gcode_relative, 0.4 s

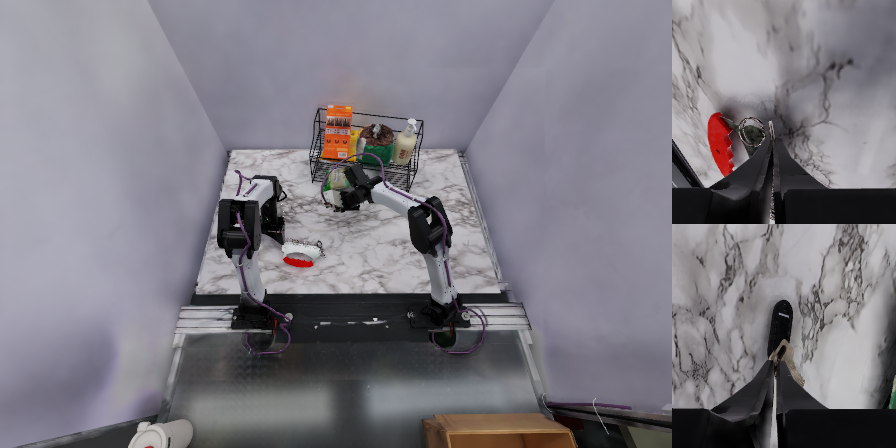R 422 16 44, 15 56 -82, 94 19 30, 3. L 275 262 42, -38 9 -92, 92 -6 -39, 2. Camera -162 59 956, 49 -1 -87, -1 -100 1

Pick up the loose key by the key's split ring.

T1 G91 G1 X-5.9 Y-12.5 Z23.9 A-0.5 B1.6 C-2.4 S0.0
T2 G91 G1 X-5.6 Y-11.9 Z20.6 A-1.1 B-3.8 C-16.2 S0.0
